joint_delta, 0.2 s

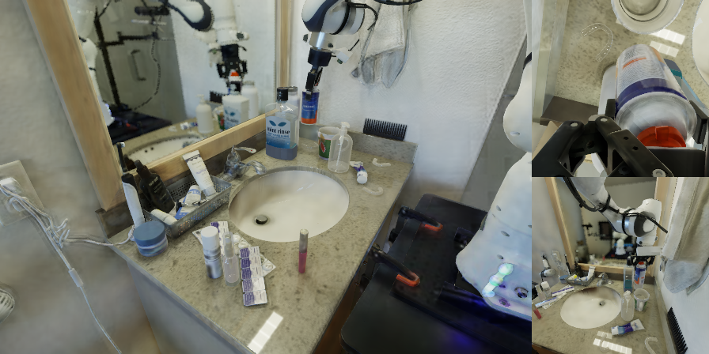R joints -30 28 3 -92 8 127 -53, 643 -310 228, 16 6 -99, -33 94 1, 65. Camera 108 587 489, 55 -66 -50, -77 -64 -1

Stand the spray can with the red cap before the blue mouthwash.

R501506501493499514500460
